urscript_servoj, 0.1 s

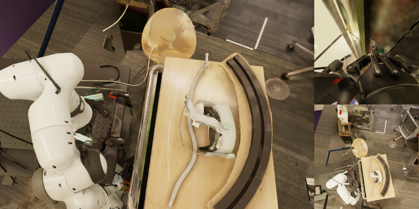R joints -65 95 1 -88 66 56 53, 332 -120 -188, 54 59 60, 74 1 -68, 10. Camera 405 -335 806, -5 43 -90, 99 11 0
servoj([-1.1304, 1.6667, 0.0184, -1.5307, 1.1436, 0.9750, 0.9312])
rq_move(226)

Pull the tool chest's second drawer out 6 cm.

servoj([-1.1232, 1.6517, 0.0196, -1.5512, 1.1565, 0.9850, 0.9353])
rq_move(224)
